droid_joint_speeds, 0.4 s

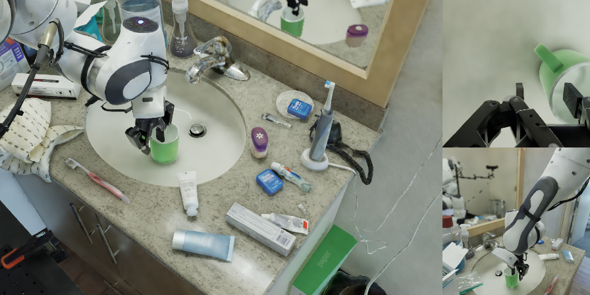R joints 25 38 -11 -118 12 150 90, 540 129 -47, -9 -2 -100, 99 8 -9, 50. Camera 132 -474 874, 44 41 -80, 68 -74 0

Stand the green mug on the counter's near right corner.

[0.01, 0.00, -0.01, 0.00, 0.01, 0.00, -0.01, 0.43]
